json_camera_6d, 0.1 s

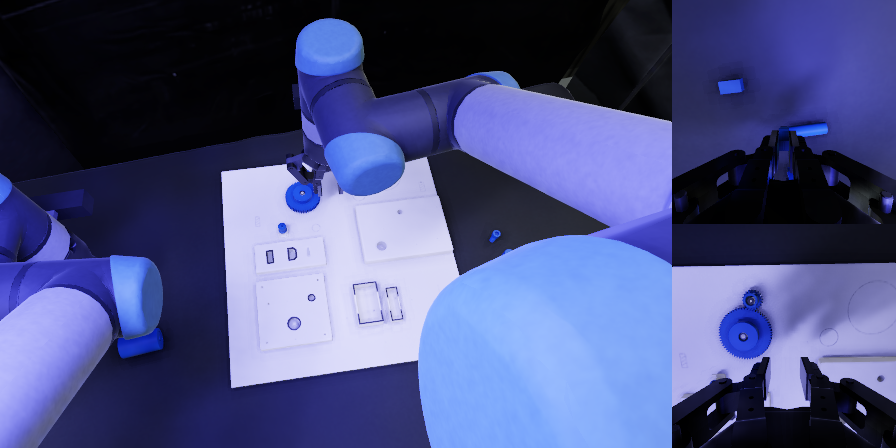R -10 -64 781, -1 46 89, 99 -11 7, 28. L -345 102 704, 6 46 88, 99 -15 1, 9. Camera 748, 1 -44 -90
{"right": {"position": [-0.010, -0.064, 0.781], "rotation": [-0.126, -0.883, 0.453, 0.992, -0.108, 0.065], "gripper": 0.028}, "left": {"position": [-0.345, 0.102, 0.704], "rotation": [-0.139, -0.873, 0.467, 0.988, -0.152, 0.011], "gripper": 0.009}}

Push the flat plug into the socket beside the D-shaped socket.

{"right": {"position": [0.065, -0.051, 0.772], "rotation": [-0.126, -0.886, 0.446, 0.992, -0.106, 0.069], "gripper": 0.028}, "left": {"position": [-0.271, 0.078, 0.715], "rotation": [-0.136, -0.859, 0.494, 0.982, -0.183, -0.048], "gripper": 0.000}}
